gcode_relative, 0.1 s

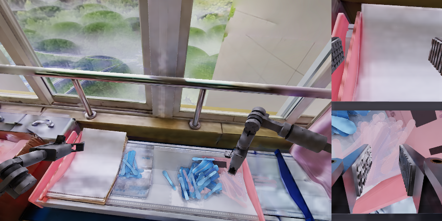R 427 -324 81, 0 -10 -100, 86 -51 5, 29. L 481 439 161, 72 0 -69, 0 -100 -1, 81. Base. Camera 58 4 808, 72 1 -69, 4 -100 3

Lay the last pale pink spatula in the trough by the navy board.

T1 G91 G1 X-1.0 Y5.9 Z0.2 A-0.3 B-0.1 C-0.8 S29.7
